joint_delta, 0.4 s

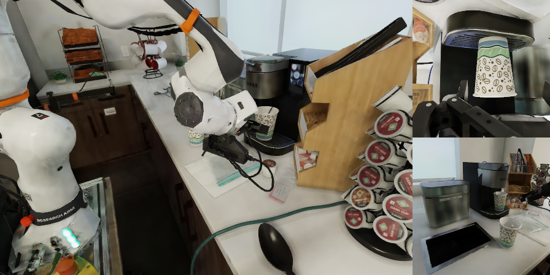R joints 43 2 -56 -140 110 141 -137, 591 -43 141, 76 41 -50, -46 89 3, 88. Camera 201 -567 468, 34 80 -49, 90 -43 -7

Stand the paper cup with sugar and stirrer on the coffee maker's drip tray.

R507497495504500513494500
